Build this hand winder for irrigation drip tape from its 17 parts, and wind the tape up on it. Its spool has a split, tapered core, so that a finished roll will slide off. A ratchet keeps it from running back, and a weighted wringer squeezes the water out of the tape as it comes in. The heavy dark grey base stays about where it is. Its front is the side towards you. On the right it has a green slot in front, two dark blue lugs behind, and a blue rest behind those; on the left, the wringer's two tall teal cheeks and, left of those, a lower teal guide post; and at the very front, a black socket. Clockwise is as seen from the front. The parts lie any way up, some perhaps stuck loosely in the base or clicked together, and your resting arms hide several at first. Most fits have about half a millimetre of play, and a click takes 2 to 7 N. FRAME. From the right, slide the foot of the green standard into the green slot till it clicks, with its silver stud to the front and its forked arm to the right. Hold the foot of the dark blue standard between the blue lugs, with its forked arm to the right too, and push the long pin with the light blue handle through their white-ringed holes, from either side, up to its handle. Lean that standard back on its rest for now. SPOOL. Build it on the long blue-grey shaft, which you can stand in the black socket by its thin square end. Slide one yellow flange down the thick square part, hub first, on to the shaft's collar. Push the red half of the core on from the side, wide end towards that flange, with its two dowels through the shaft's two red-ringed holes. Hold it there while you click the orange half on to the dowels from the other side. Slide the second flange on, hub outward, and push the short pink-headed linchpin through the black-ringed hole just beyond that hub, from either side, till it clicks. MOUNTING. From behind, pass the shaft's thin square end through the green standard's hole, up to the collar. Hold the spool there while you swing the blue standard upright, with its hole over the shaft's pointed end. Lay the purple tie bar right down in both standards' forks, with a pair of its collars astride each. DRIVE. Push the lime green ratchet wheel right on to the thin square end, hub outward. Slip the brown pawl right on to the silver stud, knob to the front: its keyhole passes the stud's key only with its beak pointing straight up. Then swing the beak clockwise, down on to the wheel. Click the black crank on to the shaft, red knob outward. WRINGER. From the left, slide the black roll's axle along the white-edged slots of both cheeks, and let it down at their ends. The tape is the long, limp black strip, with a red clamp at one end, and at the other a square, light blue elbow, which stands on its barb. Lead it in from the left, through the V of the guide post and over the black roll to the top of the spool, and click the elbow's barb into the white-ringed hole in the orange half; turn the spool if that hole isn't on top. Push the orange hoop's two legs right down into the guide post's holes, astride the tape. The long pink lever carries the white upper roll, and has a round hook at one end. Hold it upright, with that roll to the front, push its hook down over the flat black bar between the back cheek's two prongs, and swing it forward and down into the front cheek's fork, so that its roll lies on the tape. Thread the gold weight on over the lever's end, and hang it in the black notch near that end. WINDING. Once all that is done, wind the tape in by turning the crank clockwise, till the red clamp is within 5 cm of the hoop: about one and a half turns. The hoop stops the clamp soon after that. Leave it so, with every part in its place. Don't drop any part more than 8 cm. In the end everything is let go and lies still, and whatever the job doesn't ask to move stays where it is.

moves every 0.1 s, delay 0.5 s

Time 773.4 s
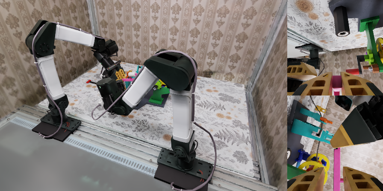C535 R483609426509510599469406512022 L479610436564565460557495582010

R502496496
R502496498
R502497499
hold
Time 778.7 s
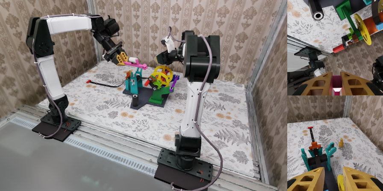C535 R522595465430532564567497574022 L482589441564573474564469570010

R502508503501496503500 L504505529528508511491
R502508503501496503500 L504505530528507511491
R502507502501497502500 L505504532528507511491
R501503501501497501500 L505504532528506512491
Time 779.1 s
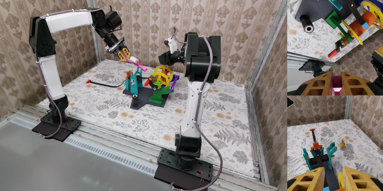C535 R523595465428530563566500576022 L484585446560579487571455555010

L506502533529506512491
L506502533530506512491
L506501534530505512491
L508498536531505512491
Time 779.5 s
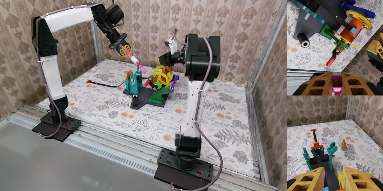C535 R524597465426529561564501577022 L486582450557582501576446536010

L510495539532504511491
L512492540532503511491
L512491541532502511491
L513489542533502511491
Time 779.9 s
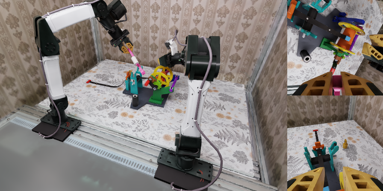C535 R523597465424527559562502578022 L488579454553583516582445517010

L513488542533501511491
L513487542534501511491
L514484542534500511491
L513483542534499511491
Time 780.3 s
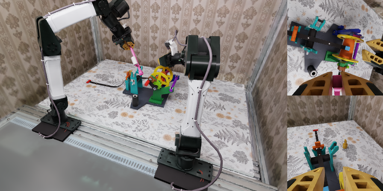C535 R523597465424527559562501578022 L490576459549582531586449497010

L514480543534497511491
L513479543534496512491
L514479543533495512491
L514479542533494511491
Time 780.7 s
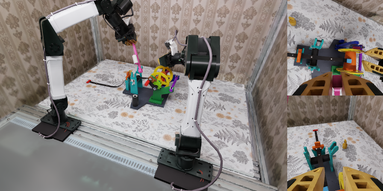C535 R523597465424527560562501578022 L492573465545576547589459480010

L511484537529494510491
L509488532526493508491
L506499526520493506491
L505511522515493506491
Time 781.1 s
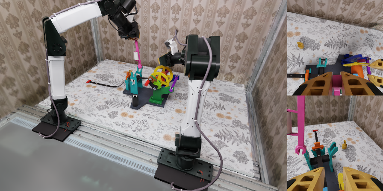C535 R524597465424527560562501578022 L495569471541566563591474468010

L503514518511493505491
L501506515510493503491
L501502514509493501491
L501504513508494502491
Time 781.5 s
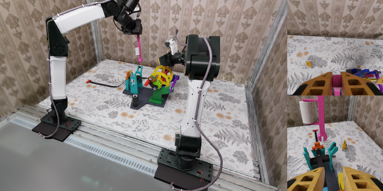C535 R524597465424527560562501578022 L498564478538554575592487463010

L500507512507494502491
L500509512506494503491
L499508512506494503491
L499505512507493502491
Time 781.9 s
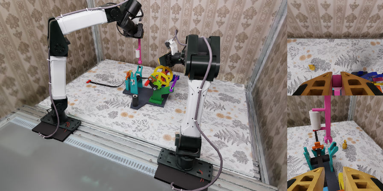C535 R523597465424527560562501578022 L499569480535553577592493462010

L499505512507493502491
L499504511507493502491
L499503511507494502491
L499502511507494502491
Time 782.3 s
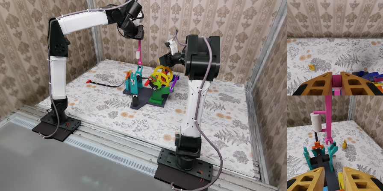C535 R524597465425527560562501578022 L499571480535553577592494462010

L499502510506494501491
L499499509505495501491
L499500507504496501491
L499502505502497501491
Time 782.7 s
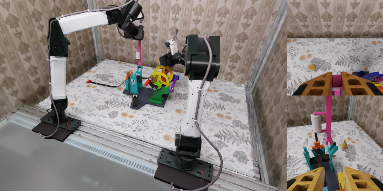C535 R524597465425527560562501578022 L499571480534553578593495463010

L500504503
L501505501
L501504500
L500502499
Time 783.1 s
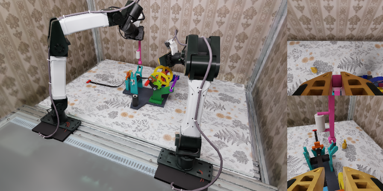C535 R524597465425527560562501578022 L499571482532549581594497465010

hold
hold
hold
L500498499500501499491
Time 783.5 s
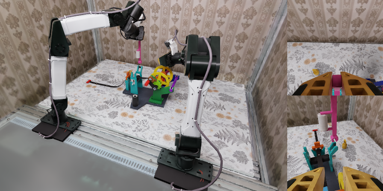C535 R524597465425527560562501578022 L499572483529548583595498468010

L500497499500501498491
L500499499
L500500499
L500500500
L500498500501501497491
L500497500501501497491
L499497500500501497491
L498498500
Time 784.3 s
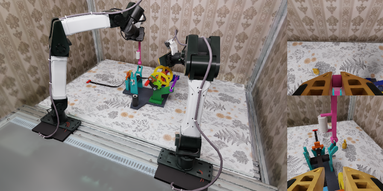C535 R524597465425527560562501578022 L499573483529549582595499468010

L498497500
L498496500
L497494499
L497493499
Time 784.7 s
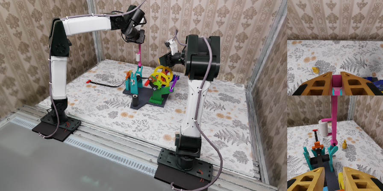C535 R524597465425527560562501578022 L499576483528549582595500468010

L497493499
L497493499
L498493498
L498493497
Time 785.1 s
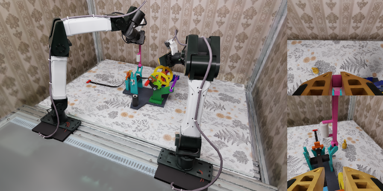C535 R524597465425527560562501578022 L500577484528549582595500468010

L498493497
L499494497
L500495498
L500497499
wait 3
L499500502
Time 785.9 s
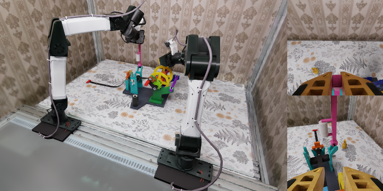C535 R524597465425527560562501578022 L499576483529549582594499467010

L499500502
L499500502
hold
hold
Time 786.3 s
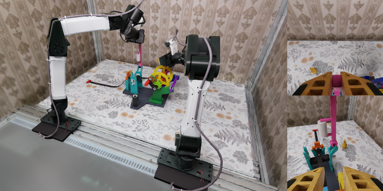C535 R524597465425527560562501578022 L500575482532549581594497465010

L499500502
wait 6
L498500502501499502491
L498499503501498503491
L498500503501498503491
L499502504501498503491
L500508503500499503491
L500510502500499503491
L500510502500499503491
L500509502500499503491
L501509502500499503491
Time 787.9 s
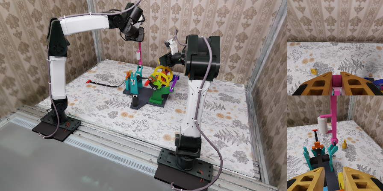C535 R524597465425527560562501578022 L499573483531548582594496466010

L501509502499500503491
L501508501
L500505500
L499502499
hold
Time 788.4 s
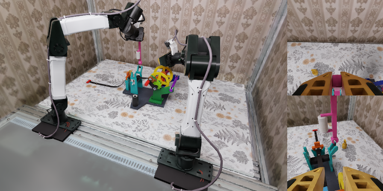C535 R524597465425527560562501578022 L499573483530547583594497467010

hold
hold
hold
hold
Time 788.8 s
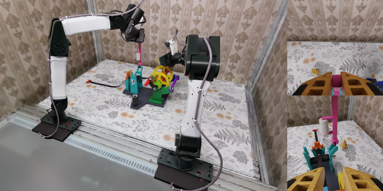C535 R524597465425527560562501578022 L499575484529548583595498467010

L500500499501501500491
L500497499501501498491
L500498499
L500497499
L500497499
L500496498
L499495498
L499494498502501498491
L499493498502501497491
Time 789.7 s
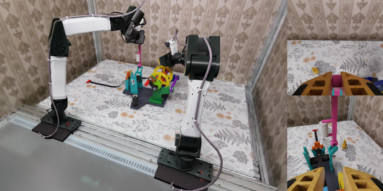C535 R524597465425527560562501578022 L499577484529549582595499467010

L499492498502501497491
L499493498502501497491
L499495499
L500500500500500500491
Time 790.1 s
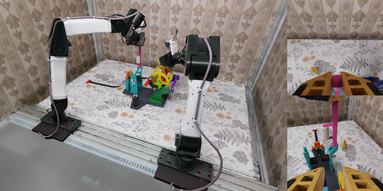C535 R524597465425527560562501578022 L500580484529549582595499467010

hold
hold
hold
L500500500500500500508
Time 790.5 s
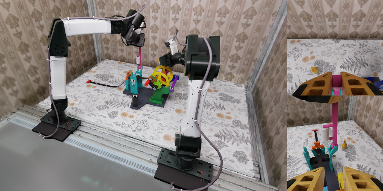C535 R524597465425527560562501578022 L499580484529549582594499467010

hold
hold
hold
hold
hold
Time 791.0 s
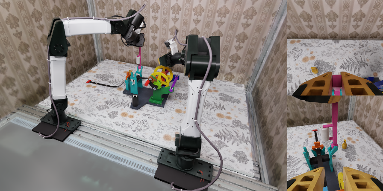C535 R524597465425527560562501578022 L499580484529549582594499467010

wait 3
L497497498
L494495495
L493496493499499500500
L491496490
L489497486
L487498481498499501500
L484499477497498502500
L483501473497499503500
L481504467496499503500
L479507464496499503500
L479510463495499503500
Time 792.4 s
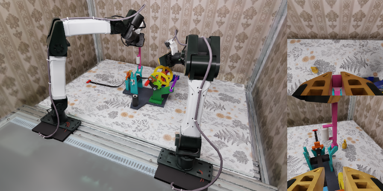C535 R524597465425527560562501578022 L499580483529549582595498468010

L480513464495498503500
L480515465495498503500
L481517466495498503500
L483519468495499502500
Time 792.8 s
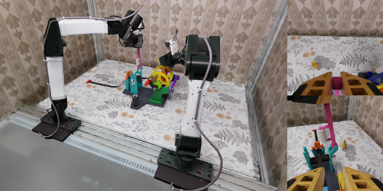C535 R524597465425527560562501578022 L497581478529550581595498468010

L484520470495499501500
L486522471495499500500
L487523472495499500500
L489526474495499500500
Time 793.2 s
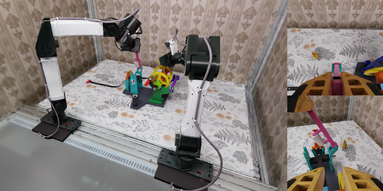C535 R524597465425527560562501578022 L494584469528554580595498468010

L490527476495499500500
L492529479495499500500
L493527482495499500500
L495521486496499499500
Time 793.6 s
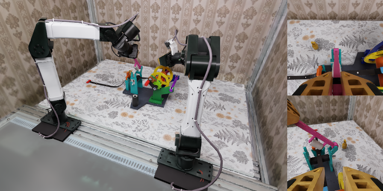C535 R524597465425527560562501578022 L491590461528557577595498467010

L497517488497499498500
L498514489497499497500
L498514490498500497500
L498510491498500497500
